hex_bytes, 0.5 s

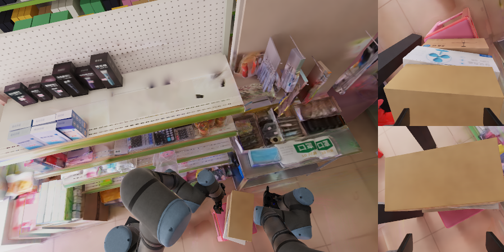R 295 1254 98, -33 94 -12, 24 20 95, 88. L 78 1255 144, 29 92 -25, 24 18 95, 88. Camera 868, -8 89 44, 100 9 0

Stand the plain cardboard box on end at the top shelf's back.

7FC80F8428117F97DC0007E880284A7FF7F87C8000
